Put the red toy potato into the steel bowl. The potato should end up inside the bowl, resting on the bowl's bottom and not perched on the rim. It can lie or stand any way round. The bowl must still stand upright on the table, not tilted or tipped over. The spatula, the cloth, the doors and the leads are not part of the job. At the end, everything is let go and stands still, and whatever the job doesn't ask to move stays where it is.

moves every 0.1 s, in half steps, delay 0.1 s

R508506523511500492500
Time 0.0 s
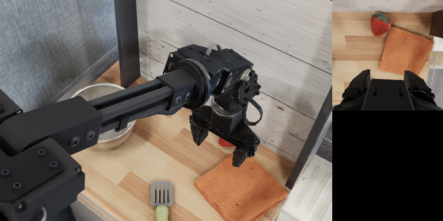C552 R515630328500600499420501560056

R512512547520500486500
R511508537516500489500
R504512534517498491500
R502518536520498488500
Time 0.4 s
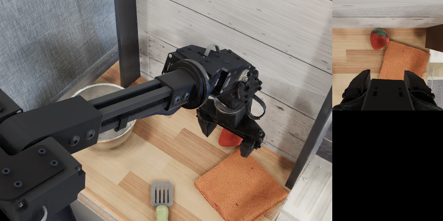C552 R519631334512599511421502562056

R500516533517498491500
R499514527515498491500
R498514525517498491500
R497514519515498493500
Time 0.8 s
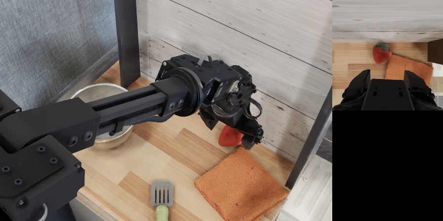C552 R521634338520595523422502562056

R497510517511498494500
R497508517517498491500
R498508521522498486500
R497508515516498489500
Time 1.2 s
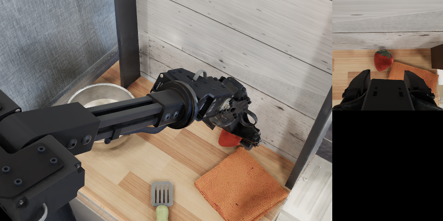C552 R522637340527591532422501563056

R494500513507496495500
R496496511
R496494511
R496494511
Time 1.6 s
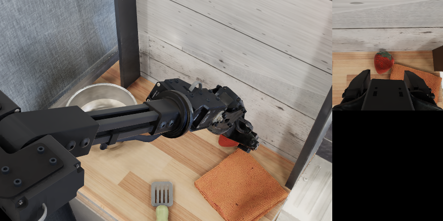C552 R521638340529589535422501563056

R496496511
R497496509
R499496506
R501496504
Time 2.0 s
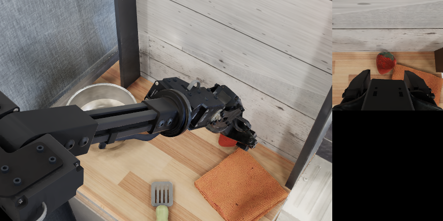C552 R521638341528589535421501562056

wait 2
R507516515502500502500
R513534528
R518546531
R515558526
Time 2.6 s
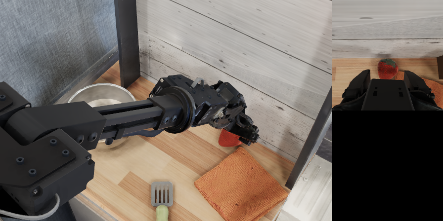C552 R523641345529588537421500562056

R511548516
R508536513
R505520507498502500460
R502512502498502500460
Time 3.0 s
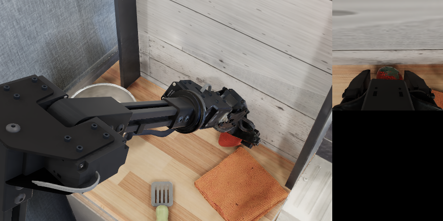C552 R525647348528588537422499562043

R500506500500500500460
R500506500500500500463
R502508500498500500463
R502508498498500500463
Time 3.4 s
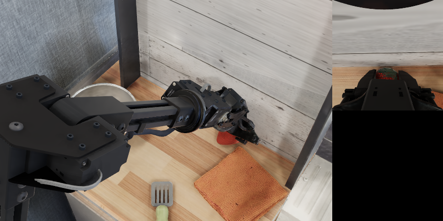C552 R525647348529588538422499562037

R492488491
R485468484
R461444485488500510490
R441422486478498516490
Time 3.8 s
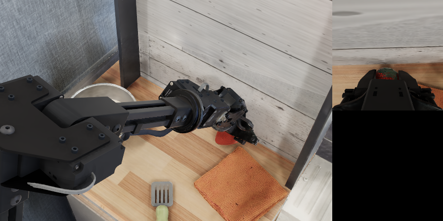C552 R521643345525591533423498564037

R434432504482496513490
R433448514486496511490
R433458514485498509490
R457472510491498504490
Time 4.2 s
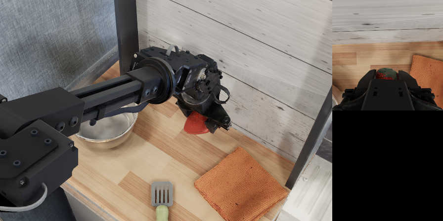C552 R507634346514597520423498564037

R453478512491496506490
R439480511486500511490
R428476517486498511490
R450480515491496506490
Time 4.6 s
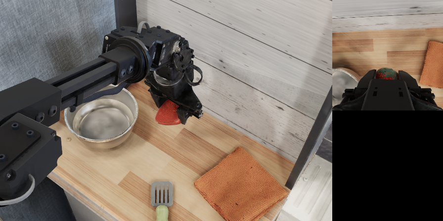C552 R496631348507599511423498564037

R451486511491496506490
R441492509485500509490
R431494512486498511490
R447496511489496508490
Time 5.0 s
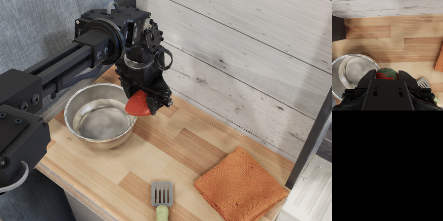C552 R485628350501600503422499563037

R457502508494498503490
R463504507
R464506504
R468504504
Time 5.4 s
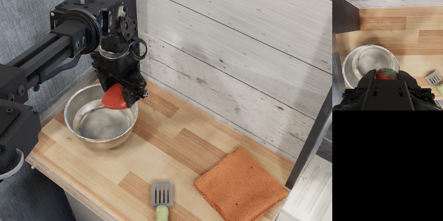C552 R478628352500600501422499563037

R474506501
R480504502
R482502501
R484502501
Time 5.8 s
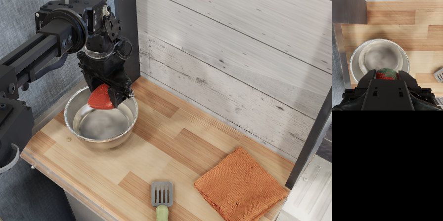C552 R474629353500600500422499563037

R484504501
R484502501
R488502500
R494500499
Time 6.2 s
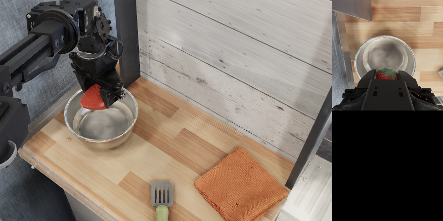C552 R471630353499600500422499562037

hold
hold
hold
hold
R500528498
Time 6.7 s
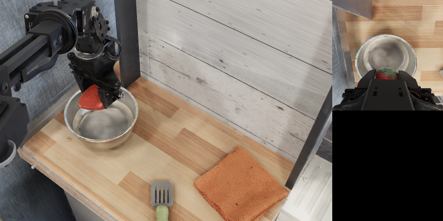C552 R471630353499600500422499563037

R497554496
R497568494
R499574496
R499556496
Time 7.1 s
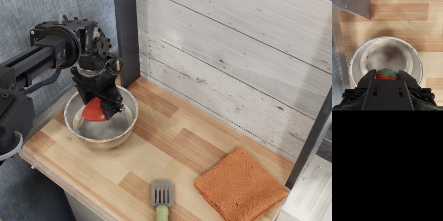C552 R471641353500600502422498563037

R499536496
R500516498498500498519
R498508498498500500519
R500506498498498500516
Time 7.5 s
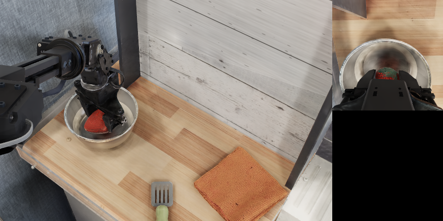C552 R470645353500600501422499563052

R500504498
hold
R500504498
hold
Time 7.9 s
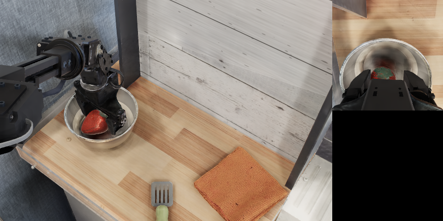C552 R470645353500600501422499563055

R500470500
R500442500
R500408500
R501378508
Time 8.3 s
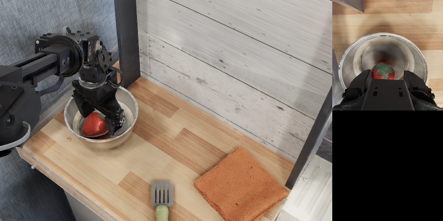C552 R470639351499600497422501563055

R503420506506500499500
R501466506506500499500
R500490500
R502494498
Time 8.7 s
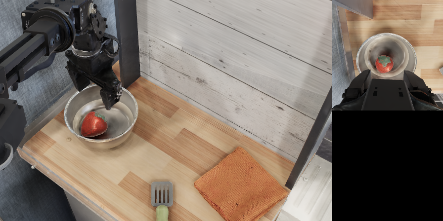C552 R470629353499600500422499563055

R502494498
R502494498
R500496500
hold
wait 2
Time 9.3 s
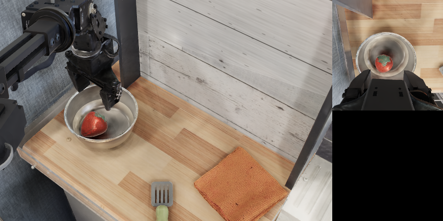C552 R470629352499600499422500563055

hold
hold
hold
hold
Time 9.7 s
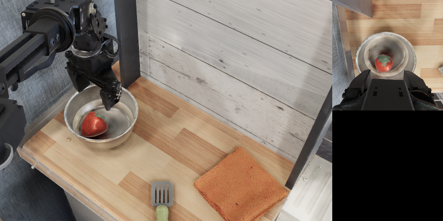C552 R470629352499600499422500563055

hold
hold
hold
hold
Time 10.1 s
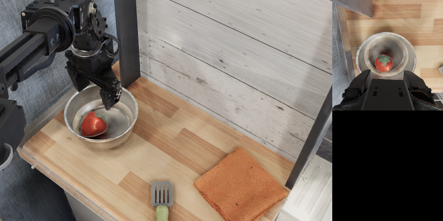C552 R470628352499600500422500563055

hold
hold
hold
hold
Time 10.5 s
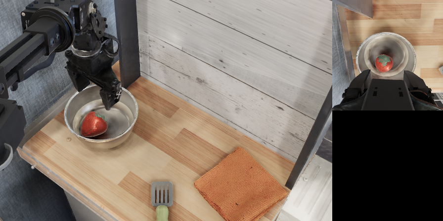C552 R470628352499600500422500563055

done
